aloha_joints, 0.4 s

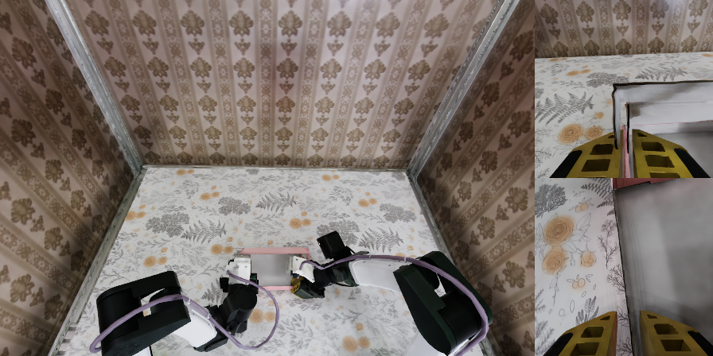R joints 27 99 41 -9 -40 -49, 241 -65 23, -3 71 -71, 99 -7 -11, 15. L joints -61 103 22 63 -60 -14, 287 91 99, 99 1 -17, 1 -100 -1, 2. Camera -81 7 856, 67 2 -74, 3 -100 0
[-1.063, 1.793, 0.385, 1.092, -1.051, -0.253, 0.02, 0.468, 1.734, 0.724, -0.157, -0.703, -0.850, 0.16]

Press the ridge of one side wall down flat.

[-1.059, 1.781, 0.382, 1.099, -1.041, -0.244, 0.00, 0.475, 1.730, 0.719, -0.169, -0.710, -0.862, 0.17]
